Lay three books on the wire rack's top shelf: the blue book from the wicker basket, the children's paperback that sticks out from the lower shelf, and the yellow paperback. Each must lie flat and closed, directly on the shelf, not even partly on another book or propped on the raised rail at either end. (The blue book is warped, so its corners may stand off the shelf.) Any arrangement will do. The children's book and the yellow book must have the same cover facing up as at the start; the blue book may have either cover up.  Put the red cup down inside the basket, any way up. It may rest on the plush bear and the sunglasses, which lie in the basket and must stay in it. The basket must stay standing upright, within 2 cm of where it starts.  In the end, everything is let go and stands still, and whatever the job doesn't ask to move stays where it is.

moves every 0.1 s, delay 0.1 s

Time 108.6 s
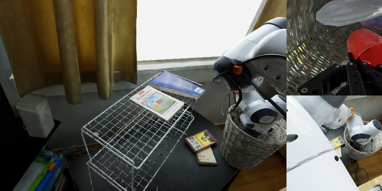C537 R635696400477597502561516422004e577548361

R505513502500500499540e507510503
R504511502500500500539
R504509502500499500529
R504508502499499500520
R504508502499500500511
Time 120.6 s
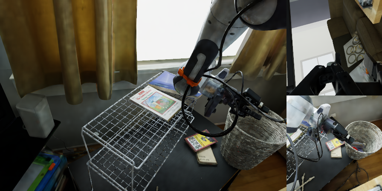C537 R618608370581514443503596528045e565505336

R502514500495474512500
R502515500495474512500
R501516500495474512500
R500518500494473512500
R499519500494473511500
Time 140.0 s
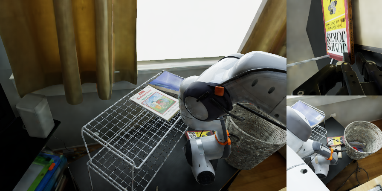C537 R585712418512550586493587451018e555565347

R500491499500500500482
R498489498500500500482
R498484498
R498479497
R499472497
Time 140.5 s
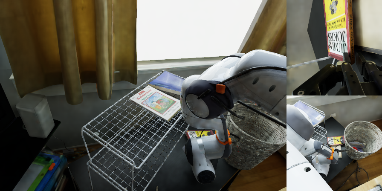C537 R585712420513549586493587452017e556564348

R500467496
R500461495
R501456494
R501451488
R500447481
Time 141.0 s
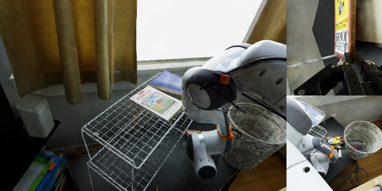C537 R584704420513549586492587452015e555557349

R499446474
R497445469
R497452472
R499458476
R502468484
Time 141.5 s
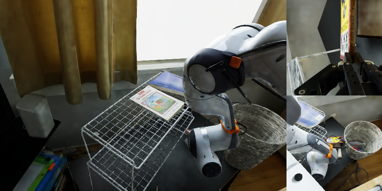C537 R583692414512551585494586450013e553544346

R504475490
R505480494
R504483495
R503484496
R502485496
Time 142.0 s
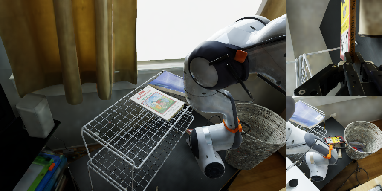C537 R583688411512550585494586450013e552540344

R501489497
R500493498
R501497500
hold
R502502502
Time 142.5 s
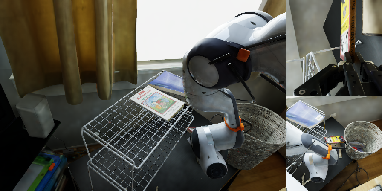C537 R583685410512549586493587451013e550537342

R502503502
R501503501
R501503501
R499502495499501500490
R497501489498502501490
R493499475496504501490
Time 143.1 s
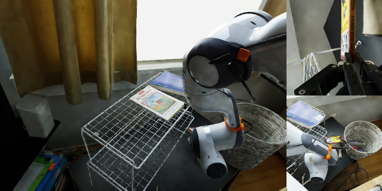C537 R584684410513549586493587452013e550537342

R488497461494506502490
R487495459494506502490
R485491454492507501490
R485489453492507501490
R483487450491508501490
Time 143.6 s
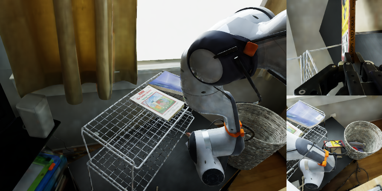C537 R581684399518552583487585450013e548533339

R486488460492505500490
R485484460492505499490
R486481460492505499490
R484478456492507499490
R485481464493504499490
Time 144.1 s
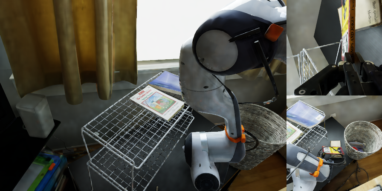C537 R577680385525557578480582446013e547525334

R482471459494505498490e510459482
R479461454494507497490e513451475
R477447451496509496490
R473435453499508495490
R472426460502507494490
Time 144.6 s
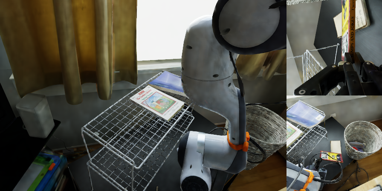C537 R571669370536559572475581447013e549512326

R474420467505506492490
R475417474508506490490
R476417479509506489490
R473419482509506489490
R470421484509507489490
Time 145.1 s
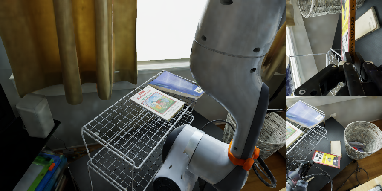C537 R564645360549550572476587457013e555496311

R465423486508507490490
R459426488507507491490
R450431490505507492490
R444435492504506493490
R436444495502505495490
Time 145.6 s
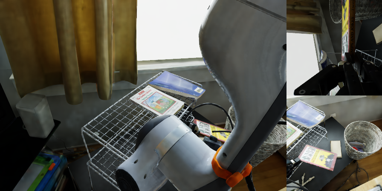C537 R552615354563533570483594472013e562486300

R430451497501504496490
R431463499499502498490
R435474500
R439483501
R453491501
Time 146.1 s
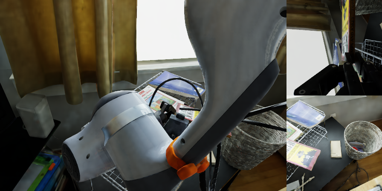C537 R533599353567530568483595475013e562486297

R452495501498500498490
R449496501498499499490
R443495502497498500490
R452495501
R450496502498498500490
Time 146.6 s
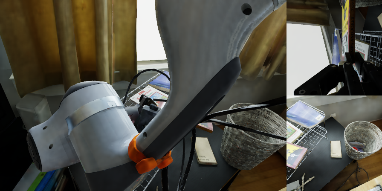C537 R519596354566532568482595473013e557490298

R447497503498498501490
R441497504498497501490
R450497504498497500490
R448499505499497500490
R446502506499496501490
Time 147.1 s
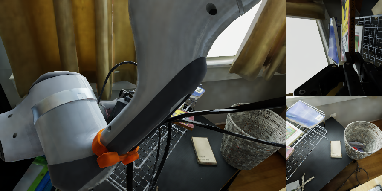C537 R503595355564537568478593470013e551495298

R441503506499495502490
R449502506500495501490
R452503506500496501490
R456504506500496501490
R459504507500496501490
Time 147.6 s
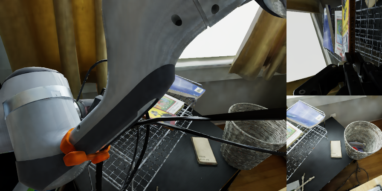C537 R491596356561541568475591468013e546500299

R463503506500496501490
R466502506500496500490
R469502505500496500490
R474501504501496500490
R476501504501496500490
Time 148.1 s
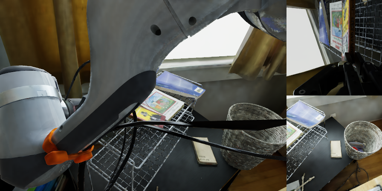C537 R483598357559543568472590467013e542504300

R477501504501496500490
R476501504501496500490
R475502505501496500490
R477502504500496500490
R479501504500496499490
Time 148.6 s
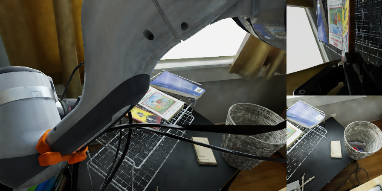C537 R480598357558544569471590466013e541506300

R482500504501496499490
R483500504501496499490
R484499504501496499490
R484499503501496499490
R487499502501497499490
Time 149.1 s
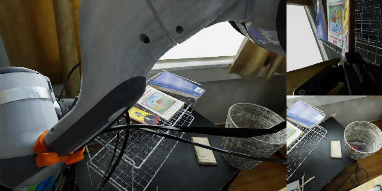C537 R478599358557544569471590466013e540507300

R491500501
R496500501
hold
R501498500
R502498500
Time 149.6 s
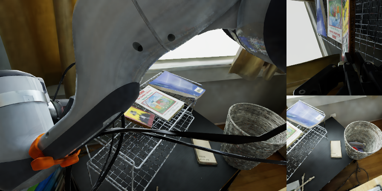C537 R474599358555543571473590466013e539510300

R502498499
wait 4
R502501501
R502502501499501500490
R503505503499503500490
R505508505499505500490
R505513506499506501490
R504517507499507501490
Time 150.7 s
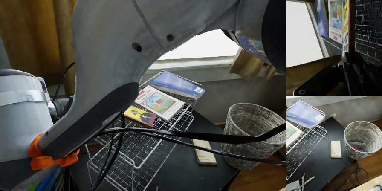C537 R475599359557543571473591467013e538510300

R503521504499506501490
R501524501499505501490
R499526497498505503490
R498527495497504505490
R497527494494504508490
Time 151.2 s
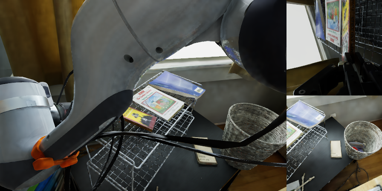C537 R476604361559542569474591467013e537514302

R496527494491504511490
R496523495491504511490
R498524496489504513514
R499526495486503515500
R499525495487503514500
